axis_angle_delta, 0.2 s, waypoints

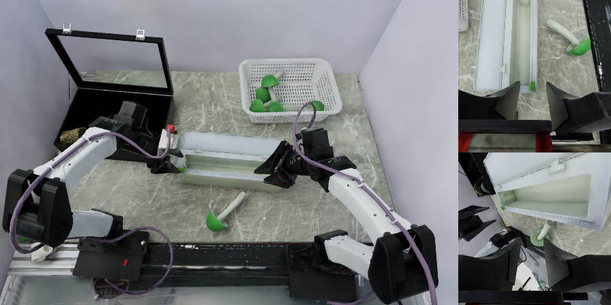R 205 -115 140, 32 65 -69, -24 -65 -72, 41. L 217 137 143, 3 -84 -54, -100 0 -6, 49. Camera -191 -28 939, 50 2 -87, 8 -100 2

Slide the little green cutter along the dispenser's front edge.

right position: 2.0 -2.0 1.8; rotation: -0.10 -0.04 0.99 11.2; gripper: 4.2
left position: 0.6 -0.1 -1.2; rotation: 0.30 -0.95 0.05 1.4; gripper: 4.9
